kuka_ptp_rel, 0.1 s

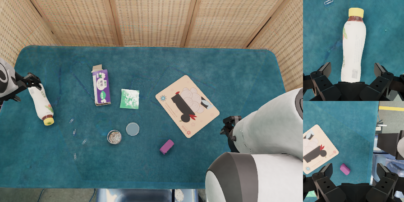R joints 1 -41 1 -154 0 112 44, 325 -238 309, -1 -1 -100, -100 -6 2, 85. L joints 9 25 15 -113 -7 136 128, 562 501 121, -1 2 -100, -59 81 2, 85. Camera 259 -34 842, 36 2 -93, 2 -100 -1

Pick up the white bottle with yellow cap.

L: PTP_REL {A1 0.17, A2 0.36, A3 -0.10, A4 0.41, A5 0.01, A6 0.02, A7 0.38}
